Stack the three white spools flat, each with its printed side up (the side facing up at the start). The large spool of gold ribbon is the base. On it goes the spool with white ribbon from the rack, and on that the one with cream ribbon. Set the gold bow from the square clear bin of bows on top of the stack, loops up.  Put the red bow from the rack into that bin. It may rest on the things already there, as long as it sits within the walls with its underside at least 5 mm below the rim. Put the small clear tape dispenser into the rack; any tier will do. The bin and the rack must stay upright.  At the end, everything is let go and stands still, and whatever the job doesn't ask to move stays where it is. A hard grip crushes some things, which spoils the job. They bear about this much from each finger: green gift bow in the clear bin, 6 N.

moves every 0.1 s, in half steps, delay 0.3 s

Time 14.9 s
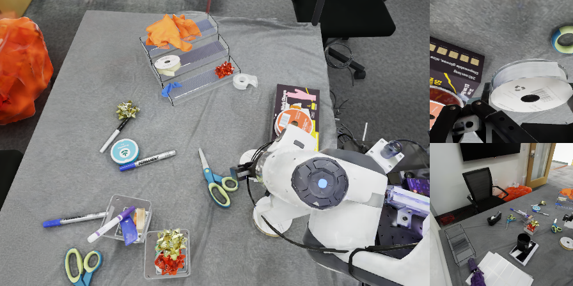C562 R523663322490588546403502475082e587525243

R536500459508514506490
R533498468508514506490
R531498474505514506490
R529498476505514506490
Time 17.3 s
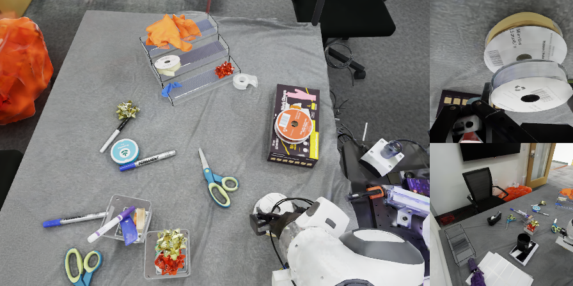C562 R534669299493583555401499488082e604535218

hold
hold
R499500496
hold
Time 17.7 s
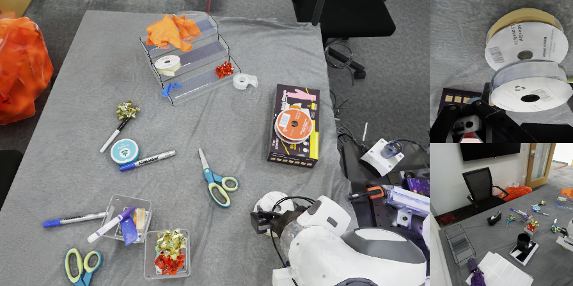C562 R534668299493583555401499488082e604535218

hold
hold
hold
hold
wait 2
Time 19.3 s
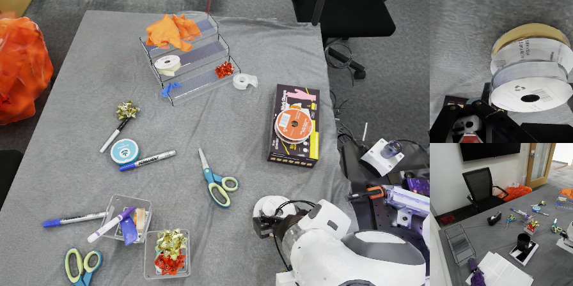C562 R535672297493584554401501487082e602535219

R487526506504504505490
R488524507504504505490
R488520507504504505490
R489518506505504503490
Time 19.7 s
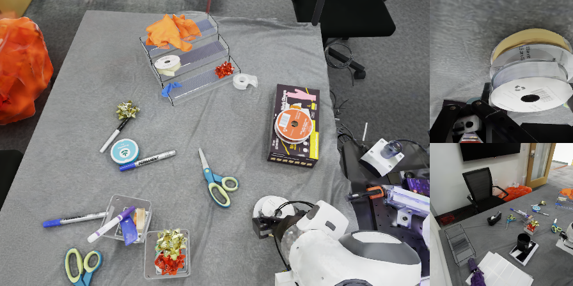C562 R535674298493584554401501487082e600536219

R489518506505504503490
R491518505504504505490
R492516506505504503514
R494510508504502502506
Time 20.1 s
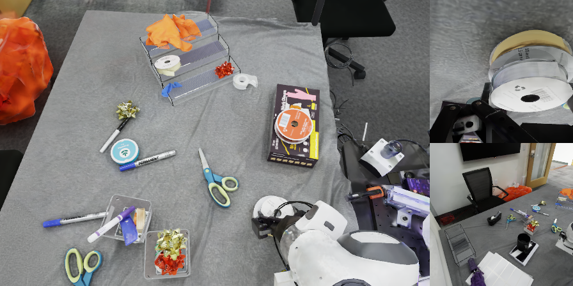C562 R535675298493584554401500487082e599538219

R494504505501500502506
hold
hold
R502498496
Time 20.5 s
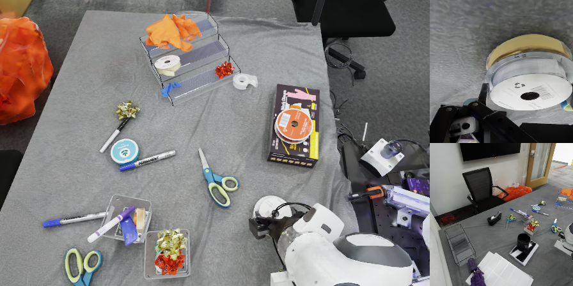C562 R534677299493582556401500488087e598540217

R503498495
R503498495
R503498495
R503498495
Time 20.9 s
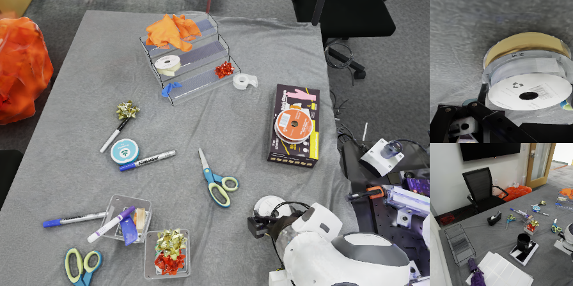C562 R533677299492582556401499488087e598541217

R505498496
R505490496
R506482498
R506472501
R505464503
R505450506
R506440508
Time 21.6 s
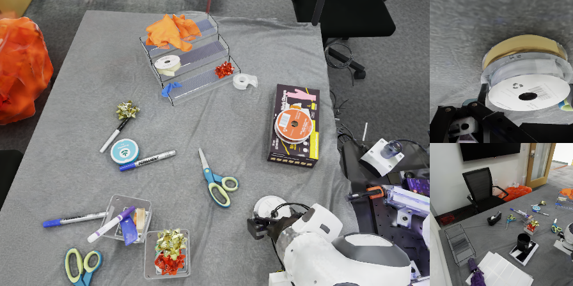C562 R533676298492583555401498489087e598539218

R495442528501494494500
R484448547499490493500
R474456566498488491500
R464460576496488493500
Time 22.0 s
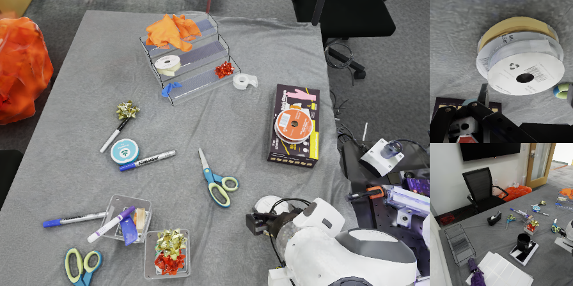C562 R531670300490583555401496488087e600536219

R454464580496486495500
R447468577495484497500
R443474576495484497500
R440478575495484497500
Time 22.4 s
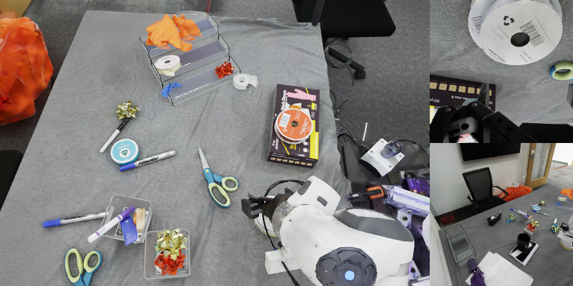C562 R527664310490583554401498484087e596532225

R439484574495484497500
R438490569493482495500
R438496569493482495500
R438498569496482495500
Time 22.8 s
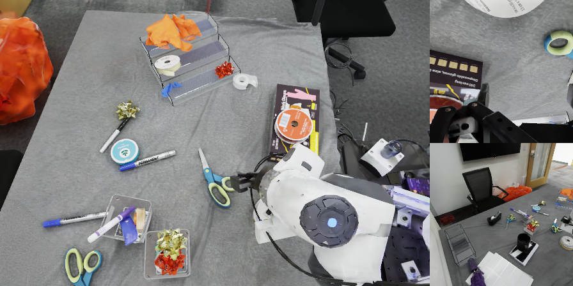C562 R520661323487584552402497479087e587529237

R439498571496482495500
R439500571496482495500
R439502571496482495500
R439502571495482494500
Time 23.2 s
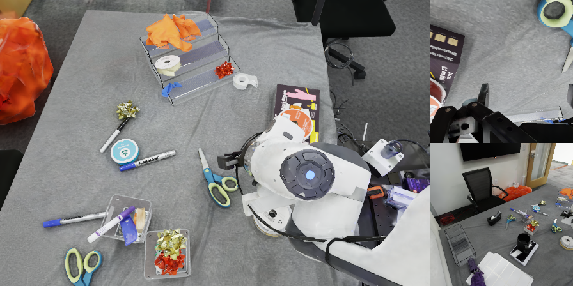C562 R512659335484586549404497473087e580527250

R442504571495482494500
R442506571495482494500
R444508570496482493500
R445510569496482493500
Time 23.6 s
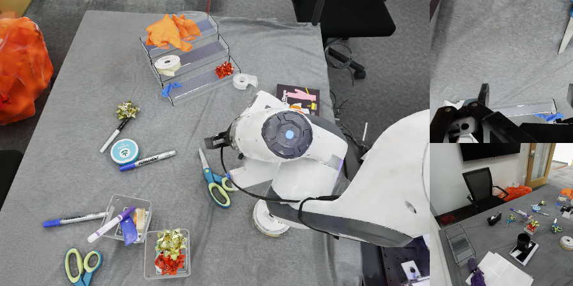C562 R504659347481587546405496468087e575527263

R447514567495482491500
R448518566495482488500
R451522566494482487500
R452524568494482487500
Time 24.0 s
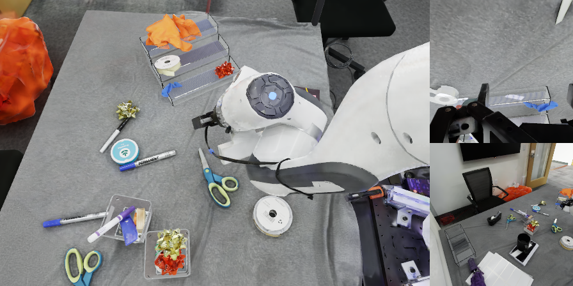C562 R495657359476587543408494462087e572528276

R451530566494482487500
R452536568496482485500
R451542566496482485500
R450548565496482485500
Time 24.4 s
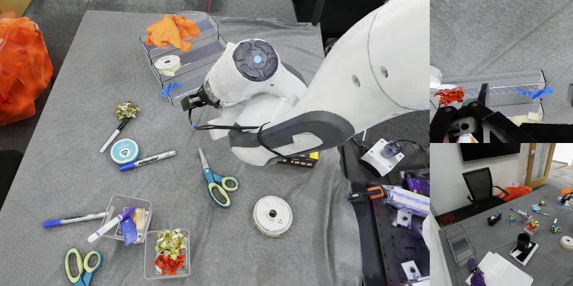C562 R487654371473588540410492456087e572529289

R449554563496484485500
R447556565496484485500
R447558565494482484500
R447560565493482485500
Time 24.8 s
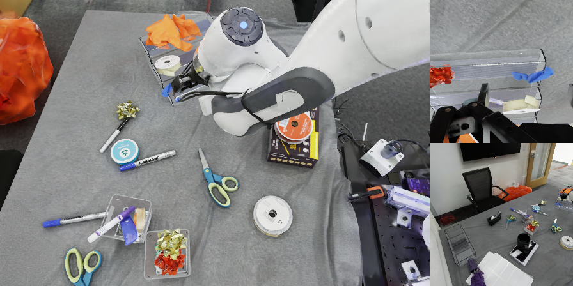C562 R480651383471588537413492451087e571533300

R446560566493482485500
R447562562494484487500
R459564539494486487500
R460568528494486487500
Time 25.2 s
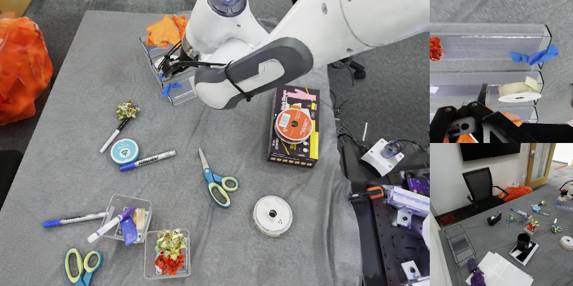C562 R473651395470589534416492446087e570539309

R464568519494488487500
R466568515494488487500
R472566513494488487500
R480568501494490487500
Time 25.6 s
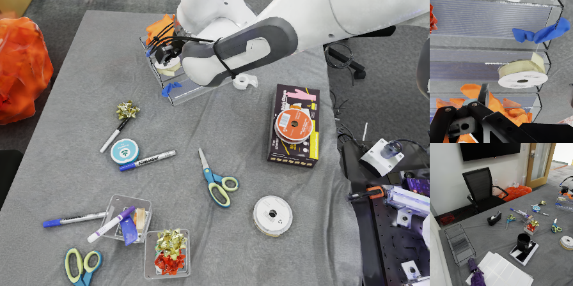C562 R468650405469589532418492443087e570546316

R485568497494492487500
R488568492494492487500
R488568489494492487500
R488568489495492488500
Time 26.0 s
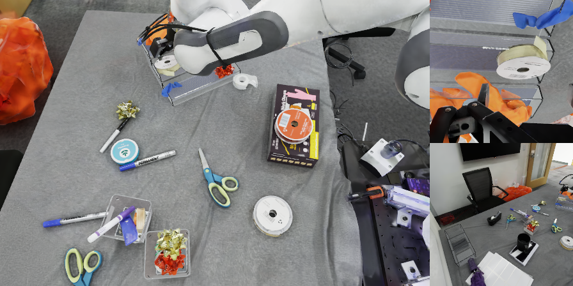C562 R464650410468590531420492441087e569552320

R490568490495492488500
R490570490494492487500
R493570485494492487500
R496568480494492487500
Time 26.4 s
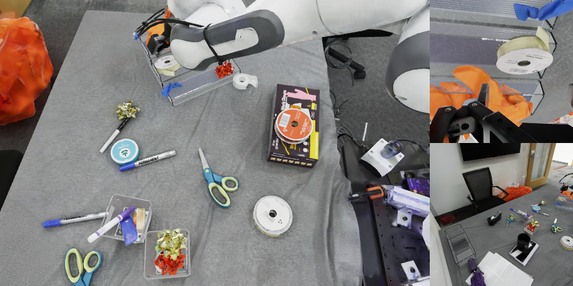C562 R462650412468590531420492440087e569555321

R500568474494492487500
R501568470494494487500
R503568469494494487500
R503570469494494487500
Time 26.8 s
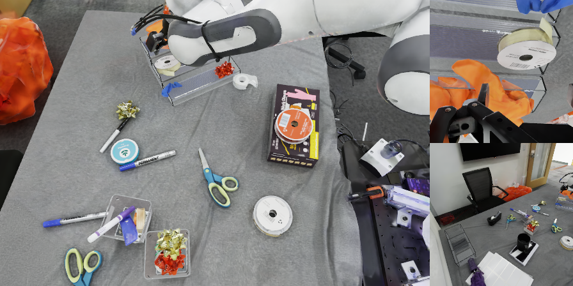C562 R461650414467590530421492439087e569558323

R502560475497494490500
R500542484499496493500
R499520493
hold
